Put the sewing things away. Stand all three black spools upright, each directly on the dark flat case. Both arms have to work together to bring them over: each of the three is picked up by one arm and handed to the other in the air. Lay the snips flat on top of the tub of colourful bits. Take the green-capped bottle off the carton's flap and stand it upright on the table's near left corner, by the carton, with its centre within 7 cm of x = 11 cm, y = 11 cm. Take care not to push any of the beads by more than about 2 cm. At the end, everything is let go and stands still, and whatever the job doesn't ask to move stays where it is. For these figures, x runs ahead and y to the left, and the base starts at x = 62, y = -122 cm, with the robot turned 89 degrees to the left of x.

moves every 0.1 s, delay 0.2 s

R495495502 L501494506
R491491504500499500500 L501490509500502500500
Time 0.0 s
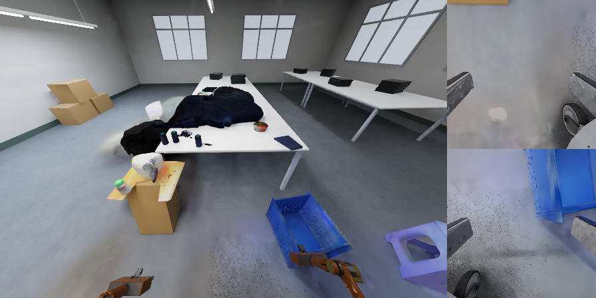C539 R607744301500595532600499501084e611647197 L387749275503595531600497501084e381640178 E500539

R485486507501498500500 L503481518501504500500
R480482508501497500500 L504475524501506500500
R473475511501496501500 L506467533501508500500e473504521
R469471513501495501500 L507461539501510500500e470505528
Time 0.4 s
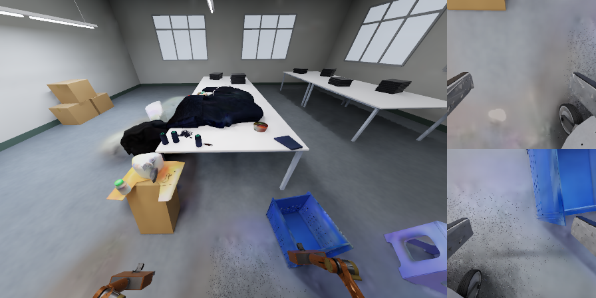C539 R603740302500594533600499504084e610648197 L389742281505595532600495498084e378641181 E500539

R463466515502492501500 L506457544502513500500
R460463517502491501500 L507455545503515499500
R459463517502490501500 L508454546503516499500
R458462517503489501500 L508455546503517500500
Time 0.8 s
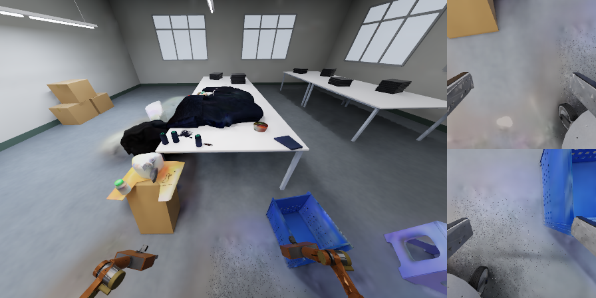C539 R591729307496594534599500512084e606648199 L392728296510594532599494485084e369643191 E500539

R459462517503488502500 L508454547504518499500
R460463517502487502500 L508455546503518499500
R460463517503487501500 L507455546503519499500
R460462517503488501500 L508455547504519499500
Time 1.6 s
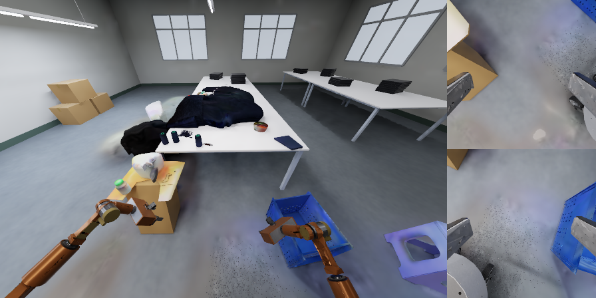C539 R554695321478591536587501549084e597652218 L402686337534590528573494432084e348640240 E500539

R459461517503488501500 L508453548504517499500
R458461518503489501500 L508453548503517499500
R458461518502490501500 L507453549503515499500
R459462517502491501500 L508453548503514499500
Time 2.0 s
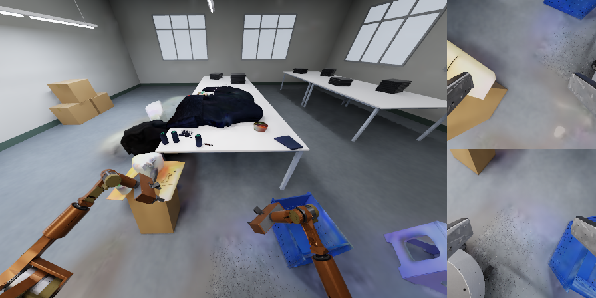C539 R536679328469589535576500565084e590652233 L406666356542588522551496414084e347631267 E500539

R463465516502492502500 L508455545502512499500
R467468514501494501500 L507458543502509499500
R473474511501496500500 L506466535501507500500
R476478509501497501500 L505472529501505500500
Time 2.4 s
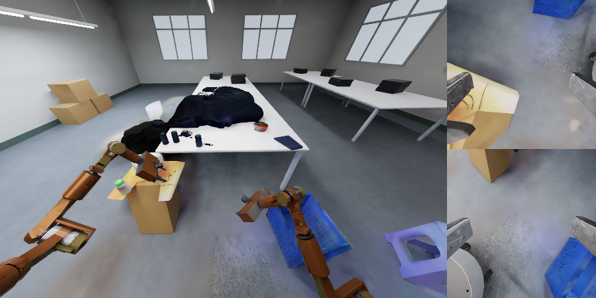C539 R520664334463587533567500574084e580648248 L409647375548586516533499406084e352618290 E500539

R484484508 L503481521
R489489505500499500500 L502488514501501500500
R495494503 L500495507
R499498501 L498501502
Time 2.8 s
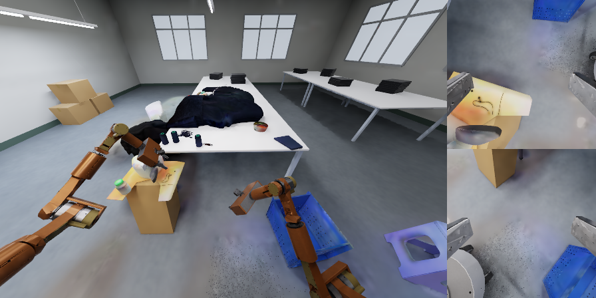C539 R511656337461587532564500577084e574645256 L411635386549586514527501404084e357608302 E500539

L498503500
L498503500
L499502500
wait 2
B505498502
B509496504
B514494505
B517493506
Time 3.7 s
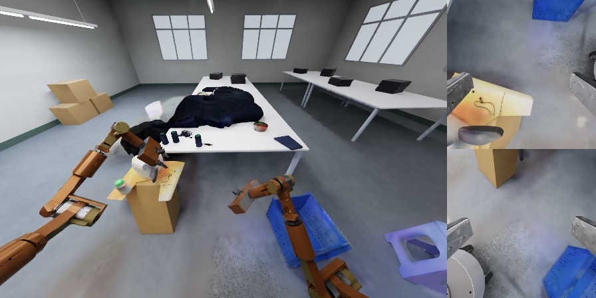C539 R510655338461587532563499578084e573644258 L411635387549586514527501404084e358607303 E500539

B518492507
B518492507
B518492507
B518493507
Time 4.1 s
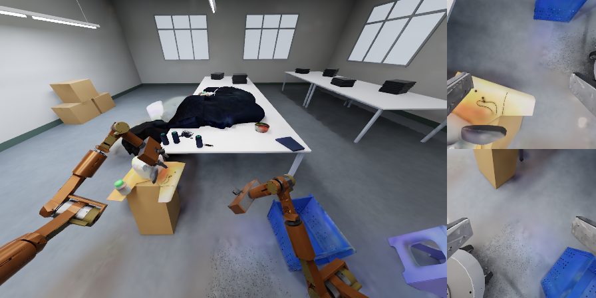C539 R508658334462587533564499576084e569647253 L410637385549586513525501403084e356610302 E500539

B518493507
B518493507
B518492507
B518492507
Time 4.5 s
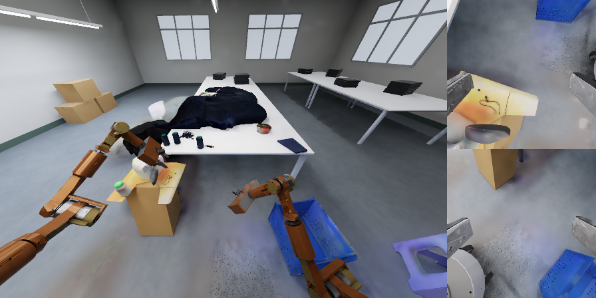C539 R512655337462587532564499577084e574644256 L414634387549586513525501403084e360607304 E500539

B518492507
B517492506
B517492507
B517492507
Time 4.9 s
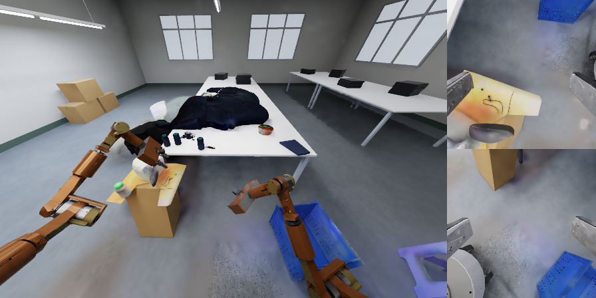C540 R512656334461587532563500577084e574644254 L413635384549586514526501404084e360608299 E500539

B518492507
B518492507
B518492507
B518492507
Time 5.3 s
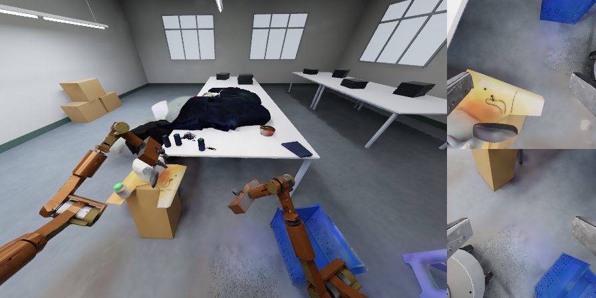C539 R514656335462587532563500577084e576644254 L415635385549586514526501403084e362608301 E500539

B518492507
B518492506
B518492506
B518492507
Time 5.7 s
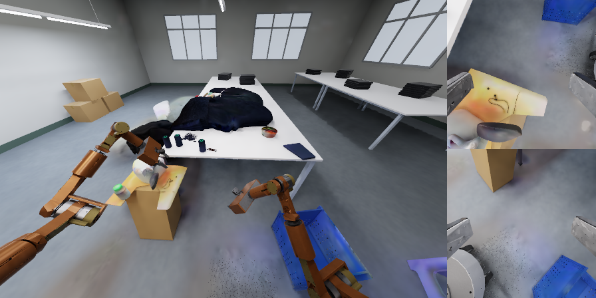C539 R511656336461587532563500578084e574645255 L413636385549586514526501404084e359609301 E500539

B518493507
B517493507
B517493507
B517492507
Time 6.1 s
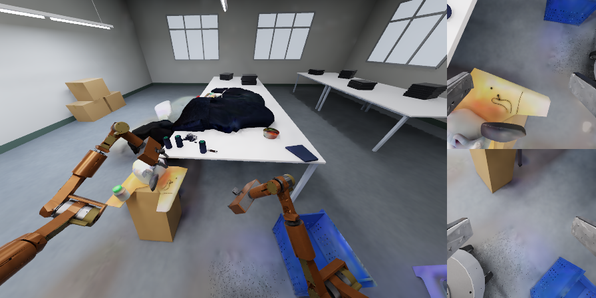C539 R514654337462587532563500577084e576643256 L415634387549586514526501403084e362607303 E500539

B518492507
B518492507
B518492506
B518492506
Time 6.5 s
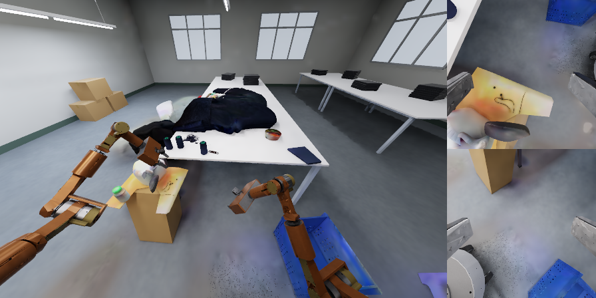C539 R509658335462587533565500576084e570647253 L411637387549586513524501403084e356610304 E500539

B518492507
B518492507
B518492507
B518492507
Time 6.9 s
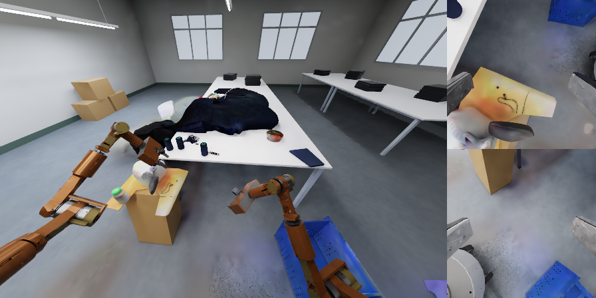C538 R517652337462587532564500577084e579641256 L418631387549586514526501403084e365604303 E500539

B517492507
B517492507
B517492507
B518492507
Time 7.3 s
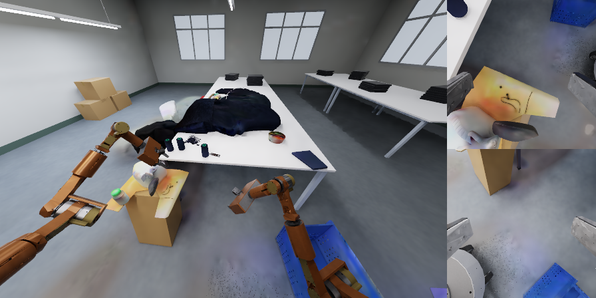C538 R512653336462587532564500577084e573642255 L414633387549586513525501403084e359606303 E500539

B518492507
B518492507
B518492507
B518492506
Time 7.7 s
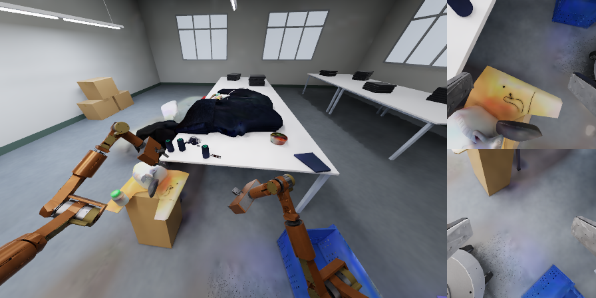C539 R514653339461587532563500578084e577642258 L415633388549586514527501404084e362606303 E500539

B518492507
B518492507
B517492507
B517493507
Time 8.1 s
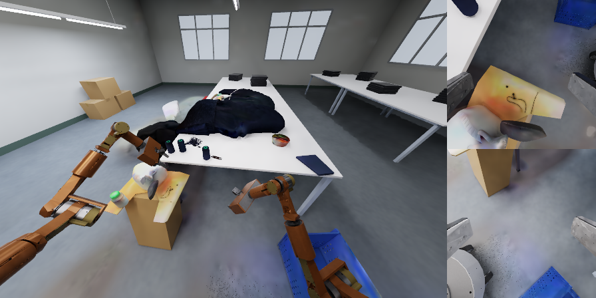C539 R514654338461587532563500578084e577643257 L415634387549586514527501404084e362606303 E500539

B517493507
B517492507
B518492506
B518492507
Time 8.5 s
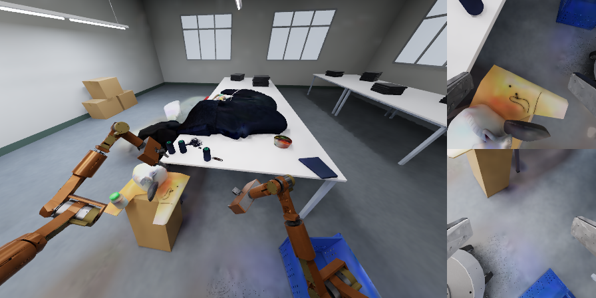C538 R508651338462587532564500577084e570640257 L409631388549586514526501403084e356603305 E500539

B518492507
B518492507
B518492507
B518492507
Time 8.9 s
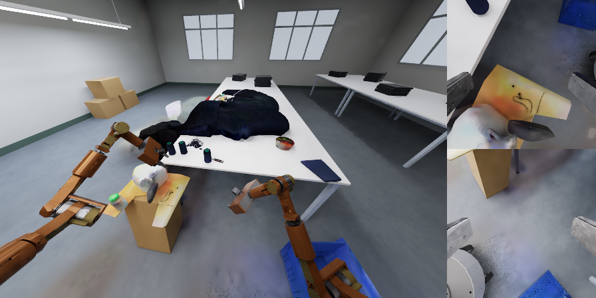C538 R513651337461587532563500578084e576640257 L414631386549586514527501404084e361604302 E500539

B517492506
B517492507
B517492507
B518492507
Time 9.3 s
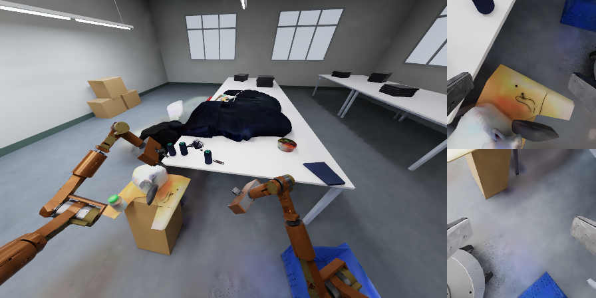C539 R512650333462587532564500577084e573639252 L413630384549586514526501403084e359603300 E500539

B518492507
B518492507
B518492507
B517492507
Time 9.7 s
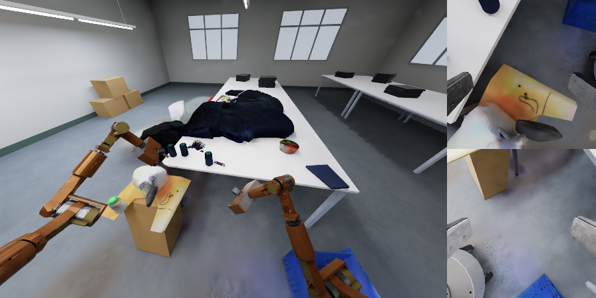C539 R512655335462587532563500577084e574644255 L413634385549586514526501403084e360607301 E500539

B517492506
B517492507
B518492507
B518492507
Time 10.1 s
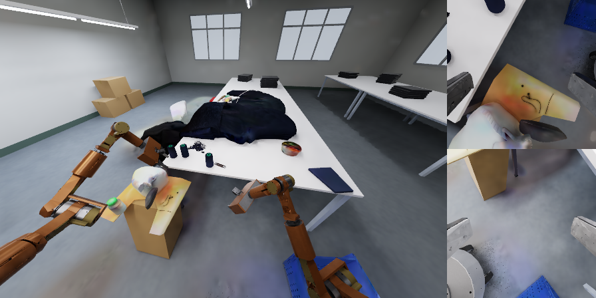C539 R512655334462587532564500577084e574644253 L413634384549586514526501403084e360607300 E500539

B518492507
B518492507
B517492506
B517492507
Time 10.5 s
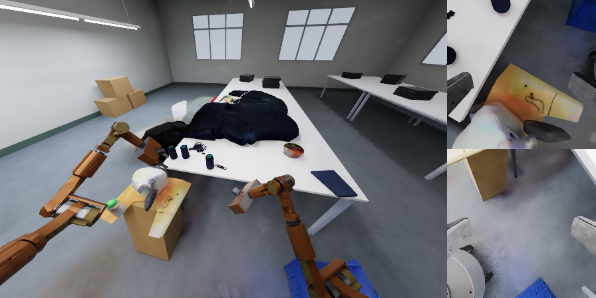C539 R514654337462587532563500577084e576642256 L415633387549586514526501403084e361606303 E500539

B517492507
B518492507
B518492507
B518492507
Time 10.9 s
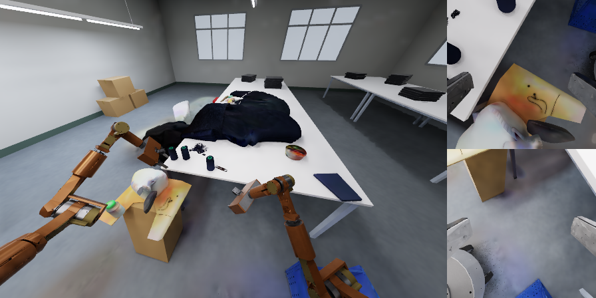C538 R514651332462587532564500577084e576639251 L416630382549586514526501403084e362603299 E500539

B518492507
B517492507
B517492506
B517492506
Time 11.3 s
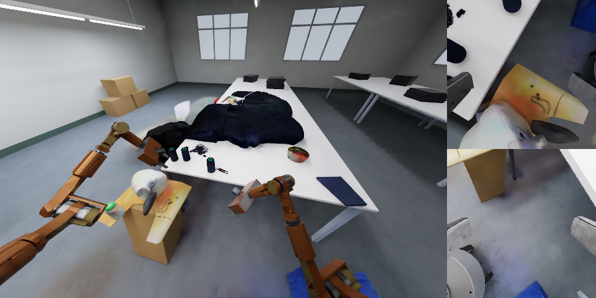C539 R513653335461587532563500578084e576642255 L413632384549586514527501404084e361605299 E500539

B518492507
B518492507
B518492507
B518492507
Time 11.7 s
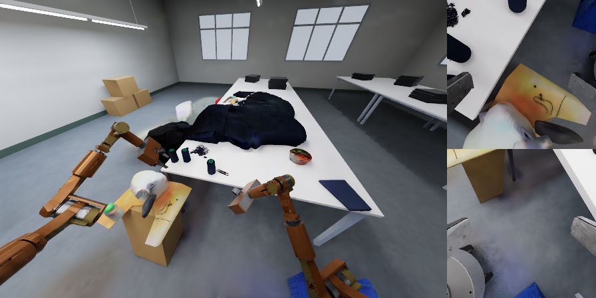C539 R513653339462587532563500577084e575642258 L414633388549586514526501403084e361606304 E500539

B517492507
B517492507
B517492507
B517492507
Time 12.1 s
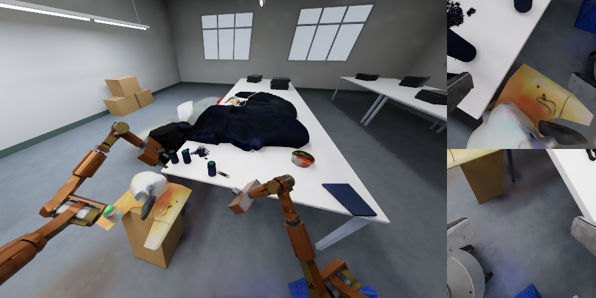C538 R514651337462587532564500577084e576640256 L416630387549586514526501403084e362603303 E500539

B518492507
B518492507
B518492507
B518492507
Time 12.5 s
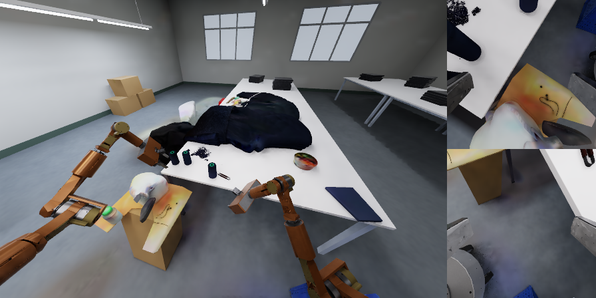C538 R515653334462587532563500577084e577642253 L416633383549586514526501404084e363606299 E500539

B517492506
B517492507
B517492507
B517492507
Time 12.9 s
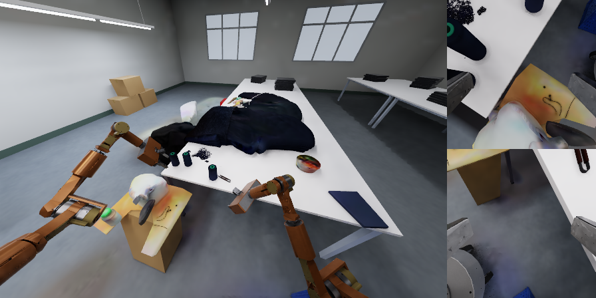C539 R511659335462587532564500577084e573647254 L413638385549586514526501403084e359611301 E500539

B518492507
B518492507
B518492507
B518492507
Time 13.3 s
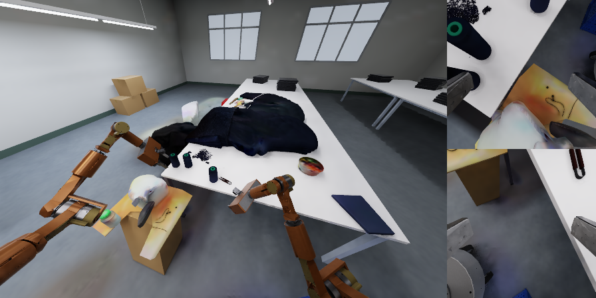C540 R514657335462587532563500577084e576646254 L415637385549586514526501403084e362610301 E500539

B517492507
B517492507
B517492507
B517492506
